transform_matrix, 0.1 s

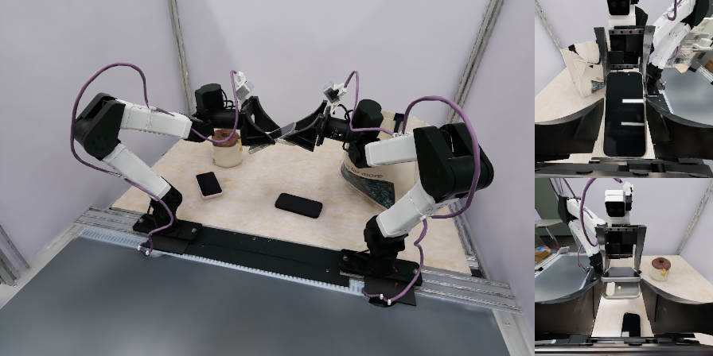R 184 -32 293, 0 99 17, 100 1 -3, 73. L 182 23 281, 2 -100 5, -100 -2 2, 75. Camera -570 -147 668, 79 20 -57, 24 -97 0
right matrix: 0.027 1.000 -0.001 0.184 -0.165 0.006 0.986 -0.032 0.986 -0.026 0.165 0.293; gripper: 0.073
left matrix: 0.022 -1.000 0.020 0.182 0.054 -0.019 -0.998 0.023 0.998 0.023 0.053 0.281; gripper: 0.075

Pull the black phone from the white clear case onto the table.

right matrix: 0.017 1.000 -0.001 0.184 -0.168 0.004 0.986 -0.031 0.986 -0.017 0.168 0.296; gripper: 0.072
left gripper: 0.060
